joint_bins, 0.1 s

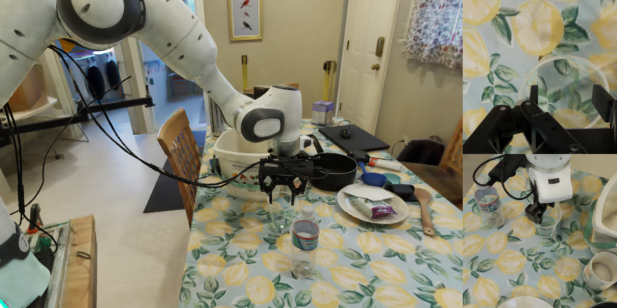R joints 12 46 -10 -96 11 142 -56, 671 41 110, 0 0 -100, -82 57 0, 57. Camera 286 -528 600, 34 84 -43, 91 -40 -6

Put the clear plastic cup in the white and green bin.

128 128 128 128 128 128 128 172
